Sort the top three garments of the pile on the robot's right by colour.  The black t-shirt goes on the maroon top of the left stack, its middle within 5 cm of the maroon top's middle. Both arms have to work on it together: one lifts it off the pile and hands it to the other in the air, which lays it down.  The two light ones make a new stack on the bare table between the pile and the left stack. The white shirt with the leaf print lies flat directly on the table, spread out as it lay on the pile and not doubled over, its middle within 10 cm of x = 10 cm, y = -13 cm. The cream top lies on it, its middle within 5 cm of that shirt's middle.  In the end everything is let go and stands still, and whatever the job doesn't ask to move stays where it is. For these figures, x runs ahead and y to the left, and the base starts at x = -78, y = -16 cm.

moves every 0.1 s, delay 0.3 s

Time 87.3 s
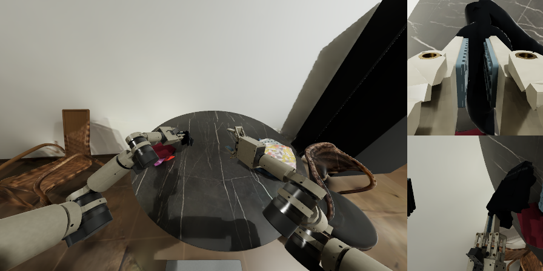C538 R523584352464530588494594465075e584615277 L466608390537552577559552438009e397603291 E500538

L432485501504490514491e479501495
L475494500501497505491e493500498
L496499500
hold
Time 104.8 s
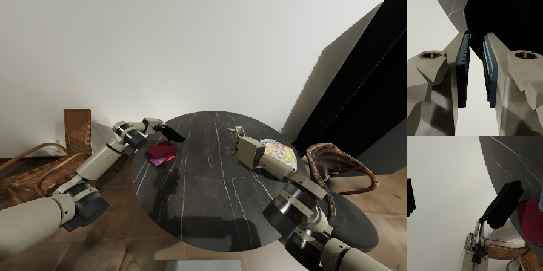C538 R523584352464530588494594465075e584615277 L431606412520551584456581462009e390597294 E500538

L503499502501500499492
L503499502
L502500501
L502499501
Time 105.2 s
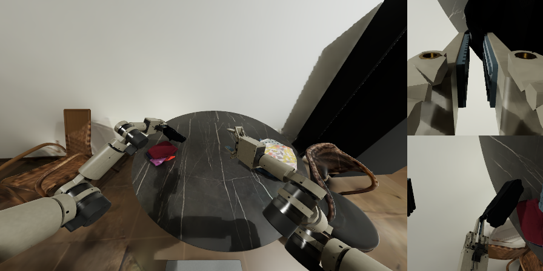C538 R523584352464530588494594465075e584615277 L432606413521550584457582462009e391597294 E500538

L502499501
L502499501
L502499501
L503499501501500499492
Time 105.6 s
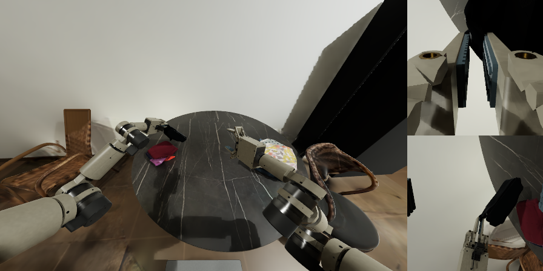C538 R523584352464530588494594465075e584615277 L433606413521550584457582462009e392597294 E500538

L503499501e506503498
L502500501
L502499501
L502499501
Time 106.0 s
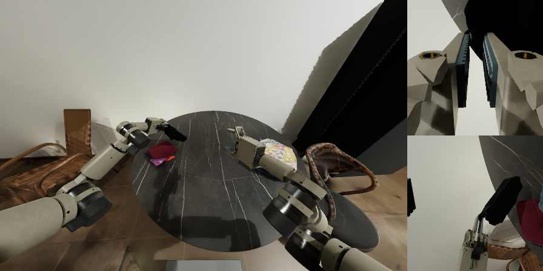C538 R523584352464530588494594465075e584615277 L434605413521549585458583463009e393597294 E500538

hold
hold
hold
hold
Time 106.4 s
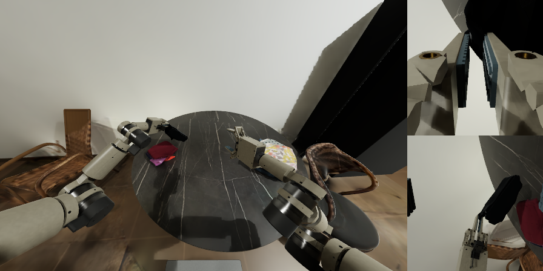C538 R523584352464530588494594465075e584615277 L435605414521549585458583463009e394597294 E500538

L496500499e497503499
L484499495500499499492e489507497
L469499489499499498492e479512494
L460499483e472515491
L456497479e468515488
L458495475e467514487
